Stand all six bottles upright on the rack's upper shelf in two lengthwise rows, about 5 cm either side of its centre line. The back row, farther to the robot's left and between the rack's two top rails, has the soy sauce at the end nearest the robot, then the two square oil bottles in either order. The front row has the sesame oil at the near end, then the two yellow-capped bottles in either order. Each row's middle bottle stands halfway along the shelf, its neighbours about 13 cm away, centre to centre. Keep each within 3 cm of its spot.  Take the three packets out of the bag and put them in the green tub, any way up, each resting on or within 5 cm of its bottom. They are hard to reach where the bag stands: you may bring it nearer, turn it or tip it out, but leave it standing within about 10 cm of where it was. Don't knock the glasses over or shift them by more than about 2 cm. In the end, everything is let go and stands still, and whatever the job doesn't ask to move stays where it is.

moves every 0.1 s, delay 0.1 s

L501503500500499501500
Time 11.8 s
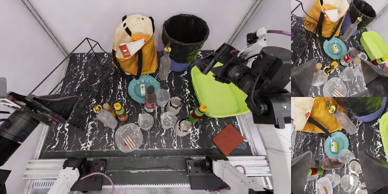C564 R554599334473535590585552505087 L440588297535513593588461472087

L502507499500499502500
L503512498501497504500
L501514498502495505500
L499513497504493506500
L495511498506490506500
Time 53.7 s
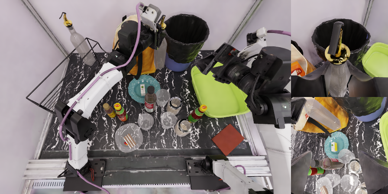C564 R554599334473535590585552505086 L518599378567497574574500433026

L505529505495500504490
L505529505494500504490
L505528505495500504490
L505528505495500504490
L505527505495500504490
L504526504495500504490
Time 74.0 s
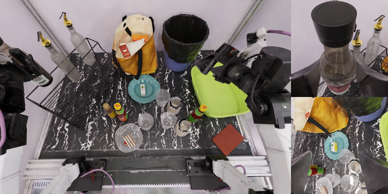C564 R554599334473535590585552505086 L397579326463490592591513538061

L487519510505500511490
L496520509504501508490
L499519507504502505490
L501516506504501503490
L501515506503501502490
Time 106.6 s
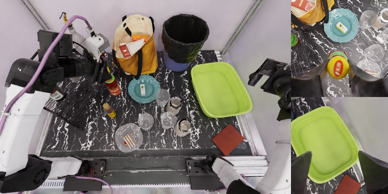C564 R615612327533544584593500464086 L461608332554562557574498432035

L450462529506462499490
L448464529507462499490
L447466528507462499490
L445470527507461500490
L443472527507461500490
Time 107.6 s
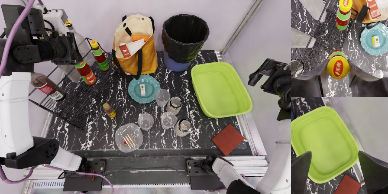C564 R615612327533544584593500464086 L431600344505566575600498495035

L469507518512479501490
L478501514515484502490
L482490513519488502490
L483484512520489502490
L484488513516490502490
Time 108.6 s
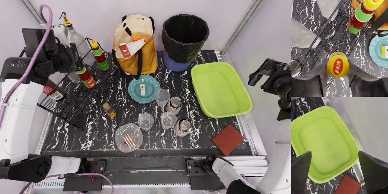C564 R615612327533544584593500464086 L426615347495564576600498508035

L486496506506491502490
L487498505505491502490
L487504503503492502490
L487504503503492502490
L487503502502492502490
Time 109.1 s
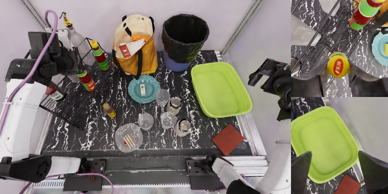C564 R615612327533544584593500464086 L426618346494566575600498509034

L487503503502492502534
L487503503502492503534
L487503503502492503532
L487503503502492502500
L488502502502492502500
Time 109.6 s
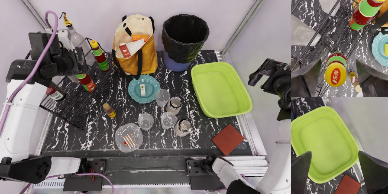C564 R615612327533544584593500464086 L426619346494566575600498509068

L489498502502493502500
L491496501502495502500
L494495500502497502500
L497496500
L499497499
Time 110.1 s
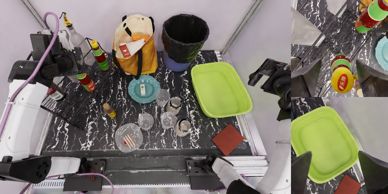C564 R615612327533544584593500464086 L423620347488565575599500516068

L501499499
hold
hold
L502501500
L502501500
L501501500
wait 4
L502488491
L504475482
L505464472
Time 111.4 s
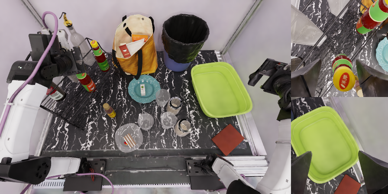C564 R615612327533544584593500464086 L422619346487565575599501517068

L506455465
L509469460500503500505
L510486457498504500505
L512509457497507500509
L515527459496510500505
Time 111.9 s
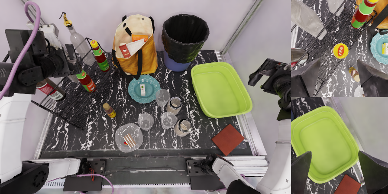C564 R615612327533544584593500464086 L425606336490561578599499513072

L518543462495513501508
L522544468498516500505
L526546472501519500509
L528547474503520500506
L529550476504521500500
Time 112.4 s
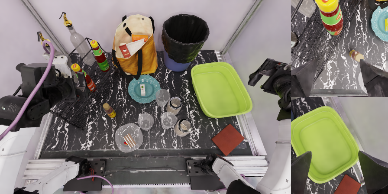C564 R615612327533544584593500464086 L430623318501567574600500499084

L530551478504522499500
L530554481504521499500
L530556484503521499500
L528550491503518499500
L525543499503515499500
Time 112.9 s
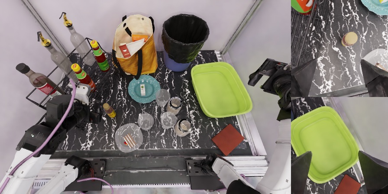C564 R615612327533544584593500464086 L439647306518567572597500476086

L519527506504511498500
L516516508504508498500
L511505508504505498500
L510500506503504499500
L507500504502504500500
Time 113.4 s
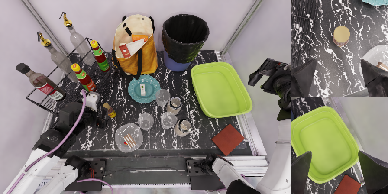C564 R615612327533544584593500464086 L443657306525565572595499468086

L506502502501504500500
L504503501500503500500
L504504501
L504504500
L503503500
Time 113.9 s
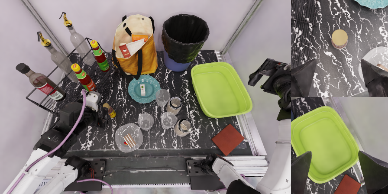C564 R615612327533544584593500464086 L444656306527564572594500466086

L502503500
hold
hold
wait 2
L501506504
L503511509
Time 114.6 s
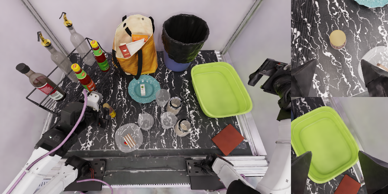C564 R615612327533544584593500464086 L445657306528564572593499464086

L505518515
L506519519
L507520521
L507520521
L508516521505500499493
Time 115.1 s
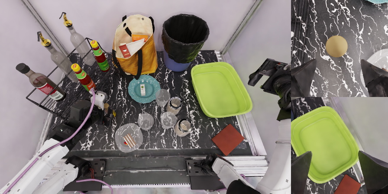C564 R615612327533544584593500464086 L447667310527567569593499464086

L508516521505500499493
L506510518505500499486
L504505516504499498491
L502498512504499498494
L502495509504499499500
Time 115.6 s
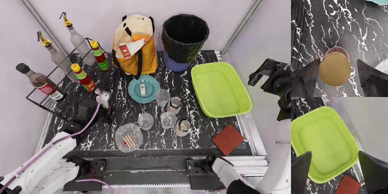C564 R615612327533544584593500464086 L449674315527567569593500464071

L501496505
L500497503
L498498502
L498499501
L498499501
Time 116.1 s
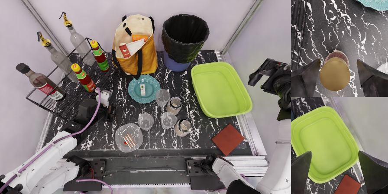C564 R615612327533544584593500464086 L449673317528565571593500464071

hold
L498499501
hold
L499499500500499500460
L499500500500499500460
L500499500500500500460
L500500500500500500460
L500500500500500499461
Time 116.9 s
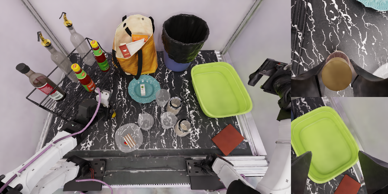C564 R615612327533544584593500464086 L449673317528565571593500464040

L500500500500500499461
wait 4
L501498501
L501497502501500499490
L499488502
L498479502
L493459502502499499490
L490439503502498499490
L486420503503491499490
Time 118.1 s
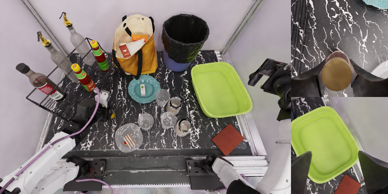C564 R615612327533544584593500464086 L447670316526565571594500465040

L483414498503486499490
L477422491499479500490
L472432485496473500490
L468441484495469500490
L467446484495468500490
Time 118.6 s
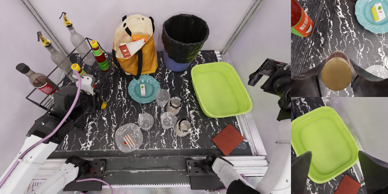C564 R615612327533544584593500464086 L442639317515560579598499482040

L462453487495467501490
L459457489495466501490
L453464493496466501490
L447470495497466501490
L439479499497465501490
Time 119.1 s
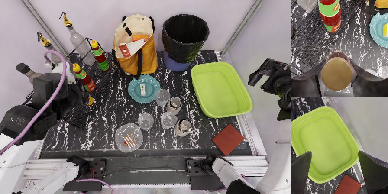C564 R615612327533544584593500464086 L432621316488562578599498516040

L436486501498466502490
L440495503499470501490
L446501504500473501490
L460512503501480501490
L472522504501486501490
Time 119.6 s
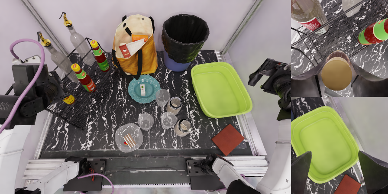C564 R615612327533544584593500464086 L410620317461565566586500551040

L485531504502491501490
L490531503503494501490
L494519504506496501490
L494510505508496502490
L494504507508496502490
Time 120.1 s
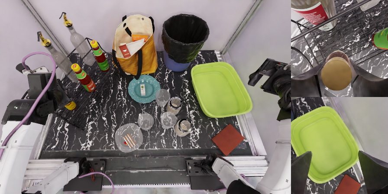C564 R615612327533544584593500464086 L406635316457568560583503556040

L494503506507496502490
L494500504505496501490
L494497503504496501490
L495498500502496501490
L495500499501497501490
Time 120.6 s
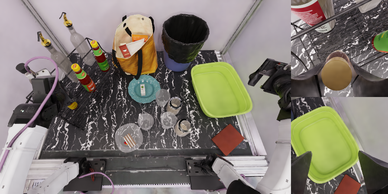C564 R615612327533544584593500464086 L406638317457565562582500557040

L495500499501497501490
L495500499500497501490
L495500498500497501532
L495500498500497501532
L495500498500497501531
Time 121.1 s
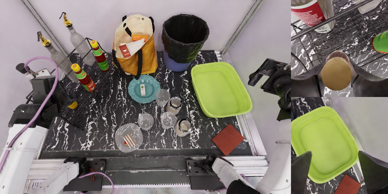C564 R615612327533544584593500464086 L406638318457565563582500557054

L495500498500497501500
L495500498500497501500
L496500498500497501500
L497500498
L498500499
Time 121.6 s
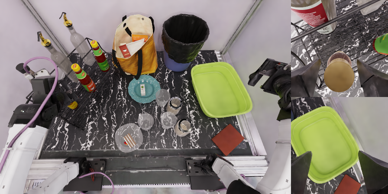C564 R615612327533544584593500464086 L405637317455564562581500558071

hold
hold
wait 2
R487504498501497498500 L506488491
R473507496501495497500 L512475484
R456512492503493495500 L520460474
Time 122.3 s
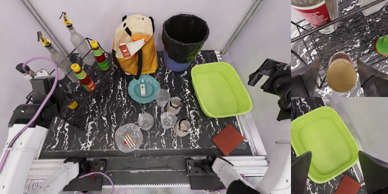C564 R614612327532544584593499464086 L405637316454564561580501560071

R445511490504491493500 L527445470502502500500
R444510489506492492500 L531450474503505501493
R447510490507493492500 L533462479502508502493
R451512491507495493500 L536476494502513504488
R453514492506497493500 L539481508503517505493
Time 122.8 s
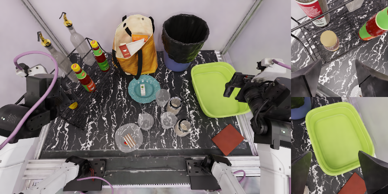C564 R590617322521538590598492481086 L417621310459561568585498553064

R457512492506498494500 L540483523505521505488
R459511493506500494500 L542483534507524504493
R463512493507501494500 L544480542510527503488
R464512493507502495500 L548479547512530502493
R463513492507502495500 L552480549512532501495
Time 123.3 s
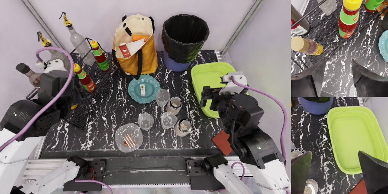C564 R567623318509531595599484496086 L430618318473556578595501533048

R462511492508502495500 L555482550512534501500
R459511492508502495500 L556485550511535501500
R457513493508502495500 L557485550512536500500
R456513493509502496500 L556484549512536499500
R454516494508502495500 L554482549513535498500
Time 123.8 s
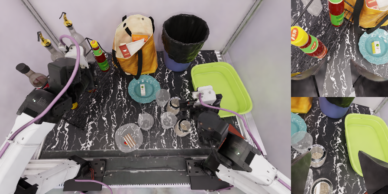C564 R546627313500522597597477505086 L445616334500549587600500500045

R454515493509501496500 L555479548514536497500
R453513493509500497500 L557474548516536496500
R453511492510499497500 L557468548517537495500
R451511491510499497500 L558465547518537494500
R450512491510498496500 L558466546518537493500
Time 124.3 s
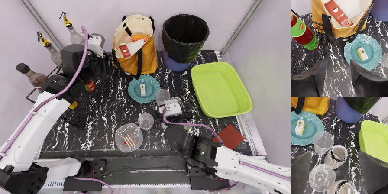C564 R524634310493515599594469511086 L459618352530543585595498468045

R449513491509497496500 L559469545517537492500
R450512491509497496500 L561476544517537492500
R450510490509497496500 L562480544516536492500
R448508490509496497500 L557490537515531493500
R446504490510496498500 L551496529513525494500
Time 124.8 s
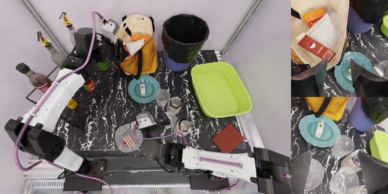C564 R502642305485507599590460516086 L476618371560531573578494438045

R447499491509496500500 L538495516511518496500
R451497491509496501500 L529489508511513497500
R464495493507497501500 L522480502511510497500
R475493495505498501500 L518475500511509497500
R488493497503499501500 L517477498510509498500
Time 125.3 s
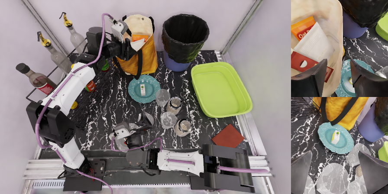C564 R484647302478499598587455519086 L483624379569527567571494430045

R493493498 L516480497508508498500
R496497497 L516481497508508499500
R496499497 L516482497508508499500
R496500497 L514484497507507499500
R497500497 L510491498504505499500
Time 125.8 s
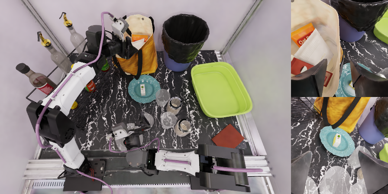C564 R482645302478497598588456518086 L486620379572523565568497427045

R497501498 L504498499
R498501499 L500502501
L498503501
L498502501
L498501500
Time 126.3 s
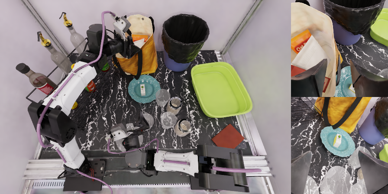C564 R481645301478497597588456518086 L488618378575521563565499424045

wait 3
L502505503
L504509507
L508513511
L509517515
L511517515
L512515515
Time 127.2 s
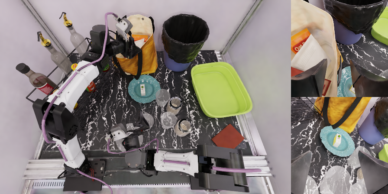C564 R481645301478497597587455518086 L490623381575522562564498423045

L510513514
L509513512503498499500
L507513510503498499500
L506514509502498499500
L505515507
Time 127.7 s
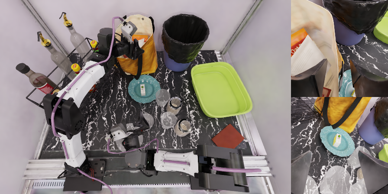C564 R481645301478497597587455518086 L493628385575521562564498423045

L503517506
L502516504
L501513502
L500511501
L500511501
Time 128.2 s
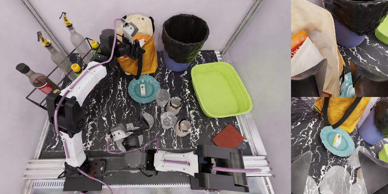C564 R481645301478497597587455518086 L494629386576520562564499423045

L499512501
L499512501
L500512500
L500510500
L500505500
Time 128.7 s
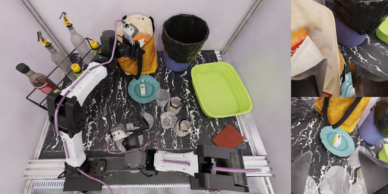C564 R481645301478497597587455518086 L494631386575521563565499424045

hold
hold
hold
L500502500
L500505500
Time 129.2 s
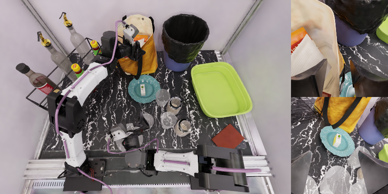C564 R481645301478497597587455518086 L494632386574521563565498424045

L500507500
L500507500
L500507499
L499508499
L499509498
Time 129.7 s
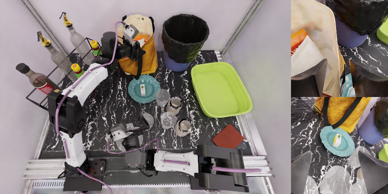C564 R481645301478497597587455518086 L495632387575519564565499424045

L499509498
L499509498
L499509498497500502500
L499509498497500502500
L499509498497500502500
L499509498497500502500
L499509498
L499508498
L499509498497500501460
